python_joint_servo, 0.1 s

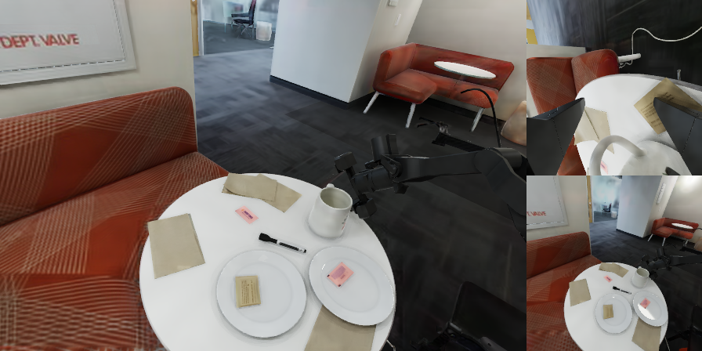R joints -39 135 95 -11 -21 66, 485 -316 45, 67 -9 -73, -73 9 -68, 83. Camera 295 318 522, 48 -64 -60, -74 -66 11
arm.servo_j([-0.684, 2.360, 1.658, -0.195, -0.362, 1.144])
arm.gripper.move(0.083)

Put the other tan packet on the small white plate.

arm.servo_j([-0.695, 2.324, 1.578, -0.165, -0.359, 1.150])
arm.gripper.move(0.086)
